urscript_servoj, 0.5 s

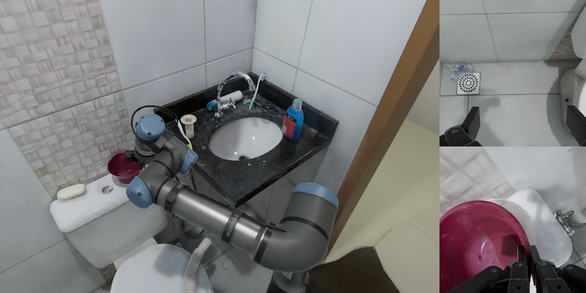R joints -64 -92 -84 -67 79 55, 632 -195 -52, 49 2 -87, -46 -84 -28, 7. L joints -45 -53 -111 -84 71 39, 371 363 -70, 47 1 -88, 2 -100 0, 88. Camera -118 1 701, 60 -43 -68, -58 -81 1
servoj([-1.1090, -1.6106, -1.4630, -1.1665, 1.3753, 0.9590]) # right
rq_move(236) # right
servoj([-0.7905, -0.9222, -1.9435, -1.4682, 1.2384, 0.6865]) # left
rq_move(0) # left

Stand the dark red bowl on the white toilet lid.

servoj([-1.1061, -1.6034, -1.4391, -1.1962, 1.3746, 0.9617]) # right
rq_move(255) # right
